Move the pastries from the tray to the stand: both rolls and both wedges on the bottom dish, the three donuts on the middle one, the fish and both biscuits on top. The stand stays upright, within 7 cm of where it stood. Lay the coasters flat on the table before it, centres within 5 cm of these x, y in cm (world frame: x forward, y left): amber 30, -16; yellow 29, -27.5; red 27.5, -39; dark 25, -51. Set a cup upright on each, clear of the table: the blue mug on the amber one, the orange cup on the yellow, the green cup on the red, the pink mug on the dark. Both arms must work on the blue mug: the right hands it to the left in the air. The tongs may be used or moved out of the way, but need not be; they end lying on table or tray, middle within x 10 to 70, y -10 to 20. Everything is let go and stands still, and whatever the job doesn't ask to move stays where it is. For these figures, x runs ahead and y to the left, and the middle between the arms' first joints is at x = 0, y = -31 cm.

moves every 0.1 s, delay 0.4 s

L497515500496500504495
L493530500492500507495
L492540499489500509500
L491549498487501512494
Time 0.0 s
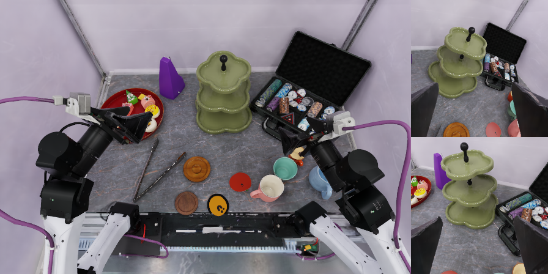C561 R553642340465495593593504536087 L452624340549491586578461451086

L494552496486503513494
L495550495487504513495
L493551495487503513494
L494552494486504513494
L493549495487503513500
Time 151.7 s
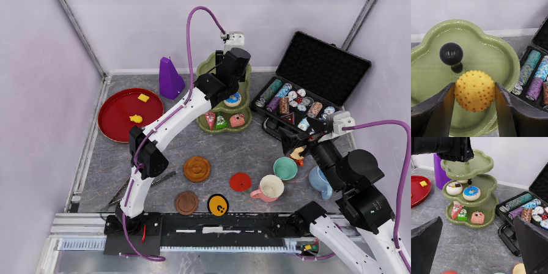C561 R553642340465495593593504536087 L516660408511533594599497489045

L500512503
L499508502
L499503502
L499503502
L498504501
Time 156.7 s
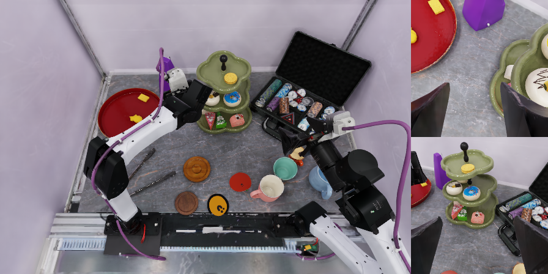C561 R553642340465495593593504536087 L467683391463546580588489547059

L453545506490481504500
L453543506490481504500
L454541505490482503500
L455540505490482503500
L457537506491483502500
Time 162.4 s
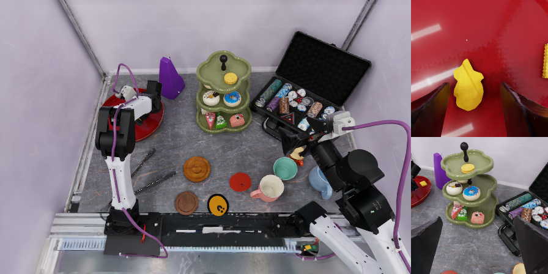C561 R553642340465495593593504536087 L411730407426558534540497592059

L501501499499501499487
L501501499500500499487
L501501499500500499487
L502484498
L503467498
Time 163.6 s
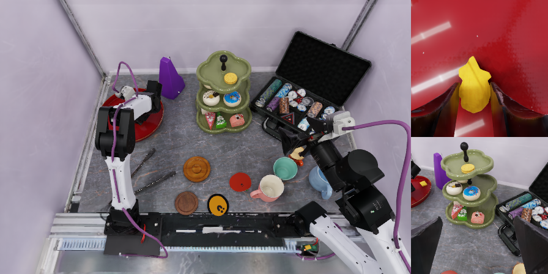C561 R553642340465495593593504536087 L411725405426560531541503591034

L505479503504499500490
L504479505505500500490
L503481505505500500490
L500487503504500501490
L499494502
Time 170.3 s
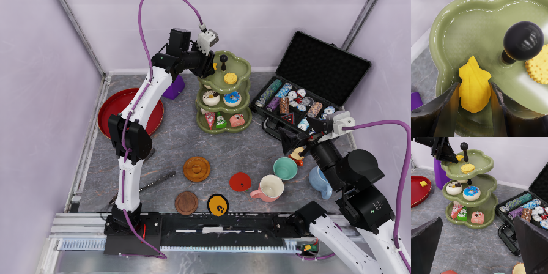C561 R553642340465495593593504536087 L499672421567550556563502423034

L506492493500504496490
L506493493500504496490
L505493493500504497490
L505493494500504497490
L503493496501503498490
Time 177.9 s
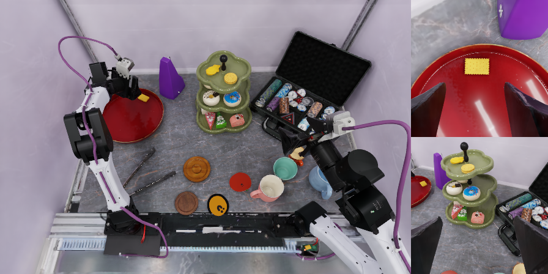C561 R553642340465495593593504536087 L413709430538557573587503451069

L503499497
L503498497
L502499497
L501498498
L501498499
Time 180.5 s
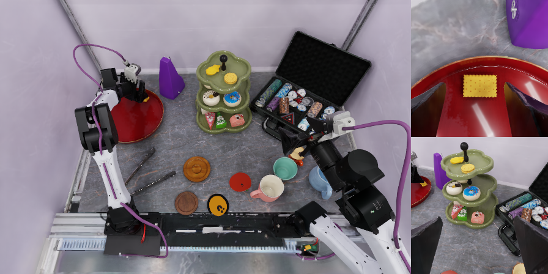C561 R553642340465495593593504536087 L415725439540556572587501451069

L502525498497498501500
L503525498496499500500
L503523498496499500500
L502516498
L500506499499499500463
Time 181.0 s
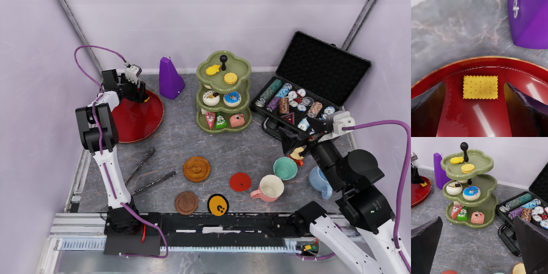C561 R553642340465495593593504536087 L416726439540556573587502451069

L499501499500499500463
L499501499500500500472
L499501498499500500487
L499501498499500501487
L499501498499500501487
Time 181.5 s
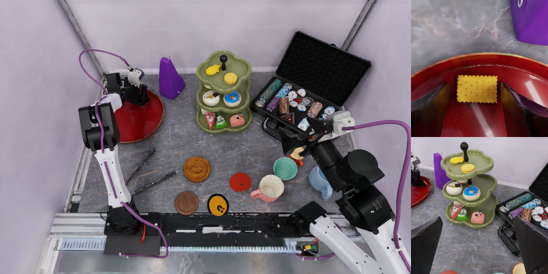C561 R553642340465495593593504536087 L417732439539558572588500452052

L498484497
L498467495
L496452492
L494436489
L494438495503500501490
L495442502506501501490
L496455506507501501490
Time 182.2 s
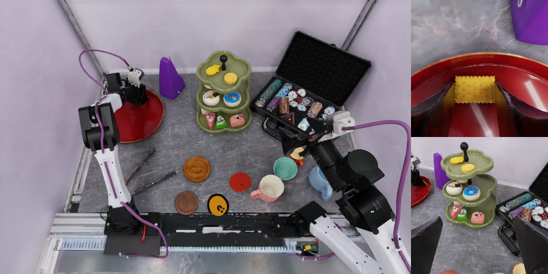C561 R553642340465495593593504536087 L417732437539560570588498452045

L496467506506501501490
L496471505506501501490
L496470507507501501490
L496470507507501501490
L496472507507501501490
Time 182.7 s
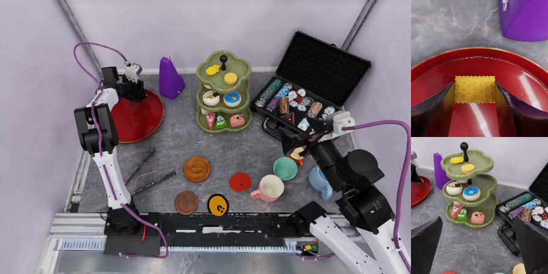C561 R553642340465495593593504536087 L417724434539562568588497453045

L497479505505501500490
L499491502
L502503499
L503509498
L503510498
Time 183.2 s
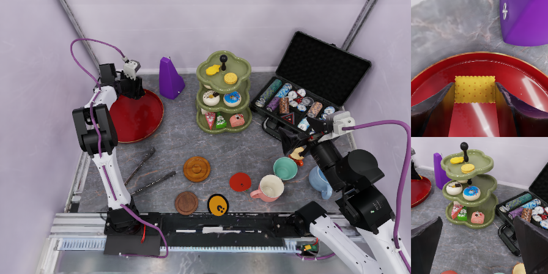C561 R553642340465495593593504536087 L416717436538559571588500452045

L503509498
L502509498
L501509498
L502509498
L501509498
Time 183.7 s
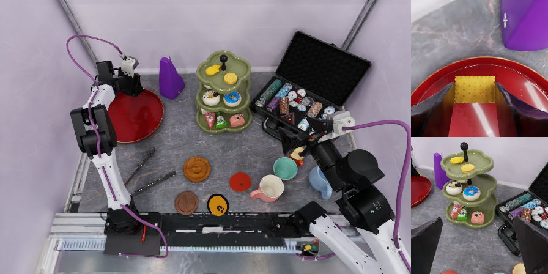C561 R553642340465495593593504536087 L416714437539557572588501452045

L501509498
L518496490498501500490
L535483482498502500490
L548469475499503500490
L557446475502503501490
L541443486506501501490
L535444486505500501490
L533454482
L540460475499498501490
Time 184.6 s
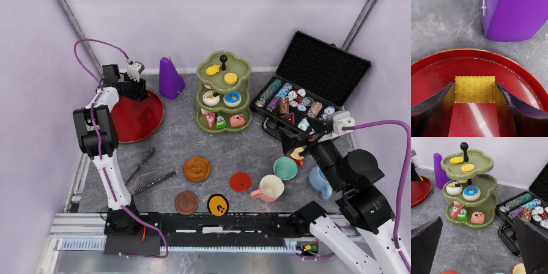C561 R553642340465495593593504536087 L424716430543561567586497448045

L549456471499499501490
L555448470500501501490
L551446471501500501490
L547447473501499501490
L545444476
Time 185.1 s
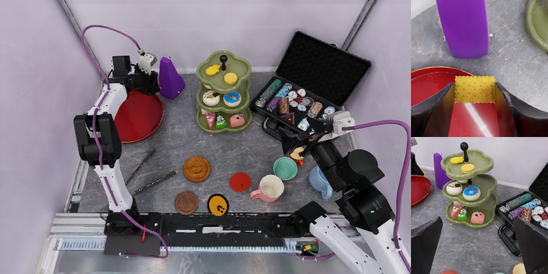C561 R553642340465495593593504536087 L441699424546558567583499444045

L545443476502498500490
L544442475503498500490
L539448477503497500490
L534454478502497500490
L523462483502496500490
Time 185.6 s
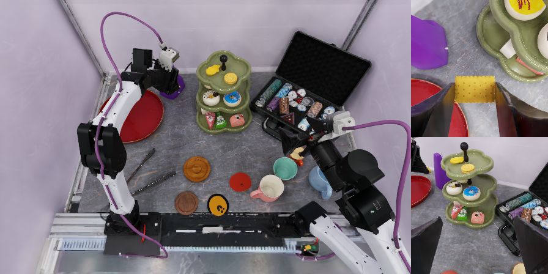C561 R553642340465495593593504536087 L464685414551560562578499438045

L523465484502496500490
L525468484502496500490
L519473488502496500490
L523477489503497500490
L525484490502497500490
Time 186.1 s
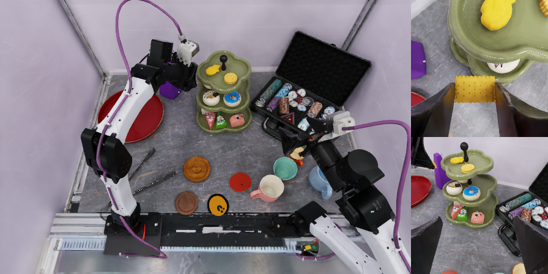C561 R553642340465495593593504536087 L482671405553560560575499434045

L529488496502496500490
L535489501502497500490
L530495512502496500490
L523501520501495501490
L512502518500494501490
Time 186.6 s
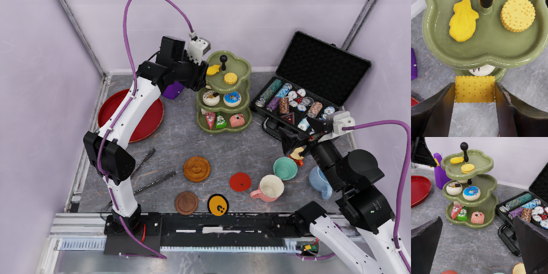C561 R553642340465495593593504536087 L492664399555559559574499432045

L509501517501495500490
L509499514501496500490
L509497513502496500490
L508499511503496500490
L505505507502496500490
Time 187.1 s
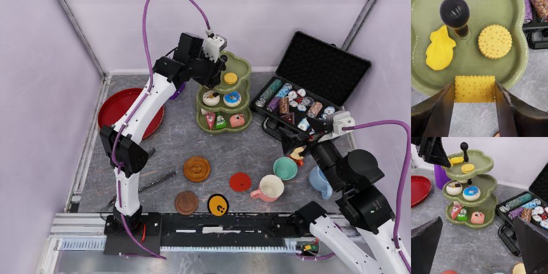C561 R553642340465495593593504536087 L502666403555560559573499432045

L503506504502496500490
L503505505502496499490
L503500506504497498490
L501502503503497499490
L499505501502497500490
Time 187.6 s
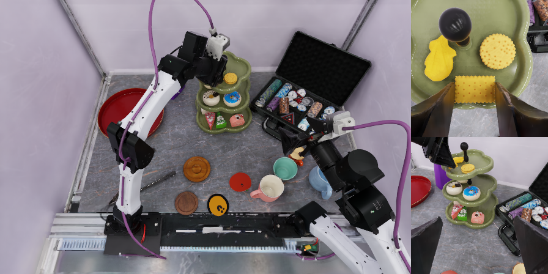C561 R553642340465495593593504536087 L504669405554561558574499432045

L498497500503496500490
L497494499503496500490
L497493499502496500490
L498494499502497500490
L498493499502497500490
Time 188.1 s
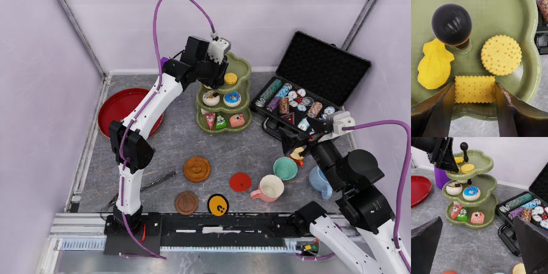C561 R553642340465495593593504536087 L505672407555559559574499432045

L498494499502497500490
L498493499502497500490
L498494499501497500490
L498494500
L499494499
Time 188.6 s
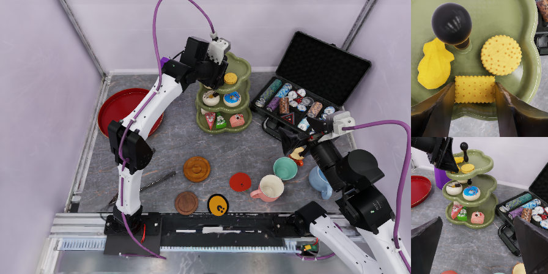C561 R553642340465495593593504536087 L505672407555559559574499433045

L499494499
L499494499
L499495499
L499494499501500500515
L499495499501501500515
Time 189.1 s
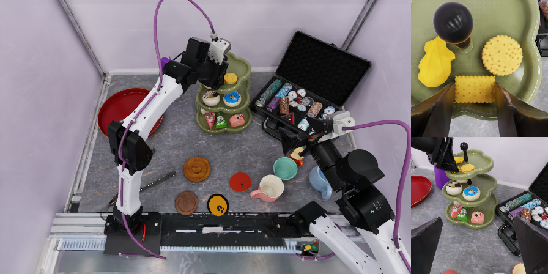C561 R553642340465495593593504536087 L505672407553559561576500435045

L499495499501501500514
L501495501
L502496503
L502498503
L502500503
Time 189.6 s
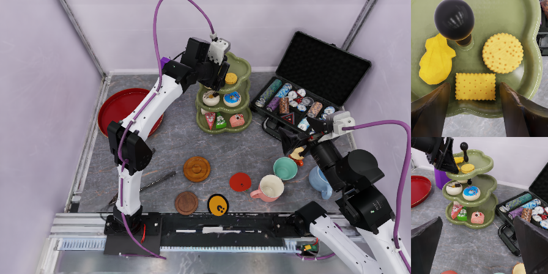C561 R553642340465495593593504536087 L504671406552560561576500435059

L491492490
L480482477
L478487467498501503500
L480495462496501505500
L488517463492501508495
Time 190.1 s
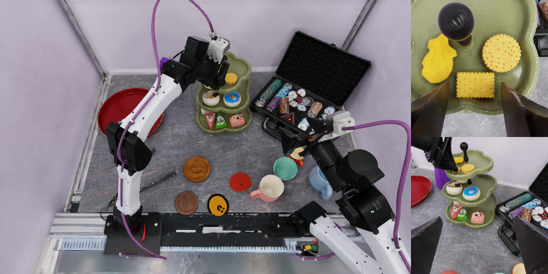C561 R553642340465495593593504536087 L504670406553559562576500435059

L491543464487501512495
L495558462484501515500
L496549472487501512500
L494541471488500511500
L492536470490500510500
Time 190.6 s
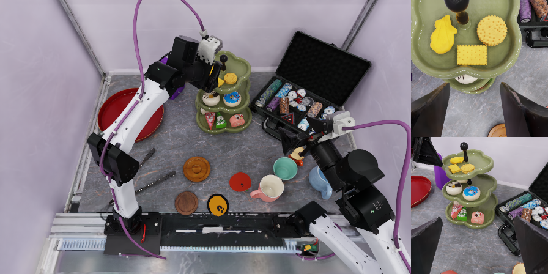C561 R553642340465495593593504536087 L498662395553558562576501435057

L491539464489500511500
L494533470490500510500
L494535471490499510493
L493538470489498511493
L491546464487499513494
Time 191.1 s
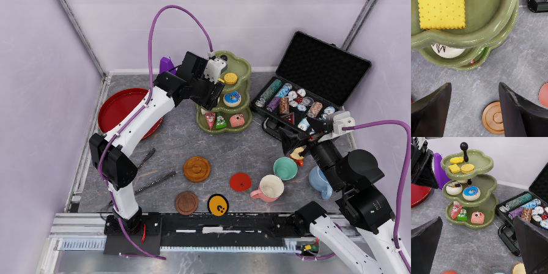C561 R553642340465495593593504536087 L497676384546572552574502432055

L492538470489499510500
L492536469489499510500
L490536468489498511500
L490540462488498513500
L491534469490499511500
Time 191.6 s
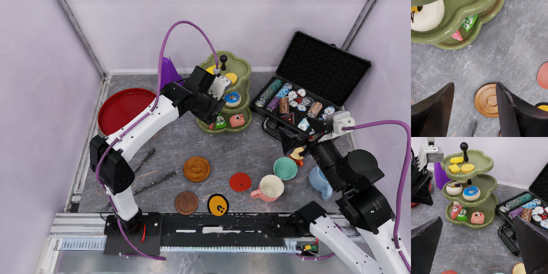C561 R553642340465495593593504536087 L497686373539581543572503431048

L489536468489498511493
L488537467489498512493
L487543461487498514495
L489535467489499512500
L488536467489499512500
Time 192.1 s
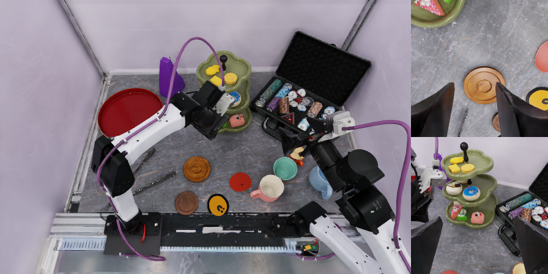C561 R553642340465495593593504536087 L496695363531588535571503429047

L487539467489498513500
L485544463487498515500
L487539467489499513500
L487537471489498513492
L486537474490498513492
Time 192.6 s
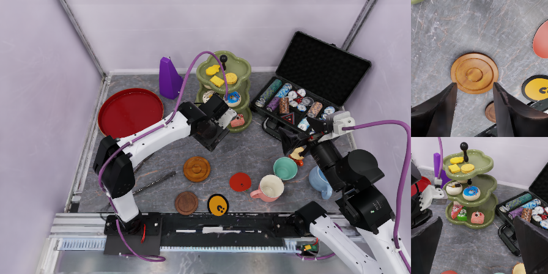C561 R553642340465495593593504536087 L495703354524593527570502429041

L486536475490498513494
L486535475490499513500
L485532478491499512500
L485530480491498512500
L485529481492498512500
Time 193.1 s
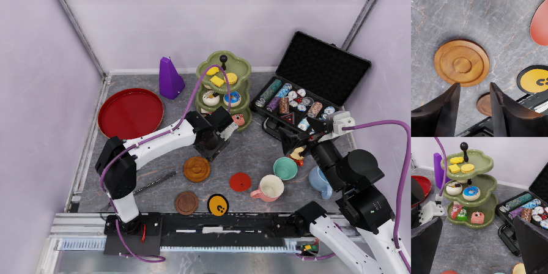C561 R553642340465495593593504536087 L495711344517597519569502428034

L486528482492499511500
L485528481492499512500
L484528481492499512500
L485525484492499511500
L485524485493499510500
